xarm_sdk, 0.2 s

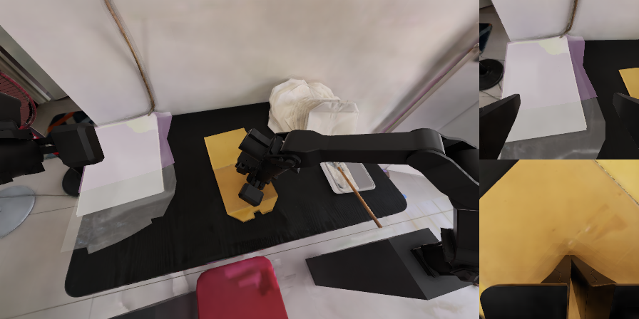R 327 17 18, 23 28 -93, 78 -62 0, 0. L 349 382 279, 75 -3 -66, -3 -100 1, 86. Camera 84 117 530, 54 -13 -83, -23 -97 1
right.set_servo_cartesian([326.6, 16.6, 17.7, 180.0, -21.3, 51.7])
right.set_gripper_position(0)
left.set_servo_cartesian([349.5, 381.9, 278.9, 179.0, -48.5, -0.8])
left.set_gripper_position(850)

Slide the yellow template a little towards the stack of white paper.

right.set_servo_cartesian([328.0, 22.4, 17.5, 179.9, -21.1, 51.8])
left.set_servo_cartesian([349.6, 381.7, 279.1, 179.1, -48.6, -0.9])
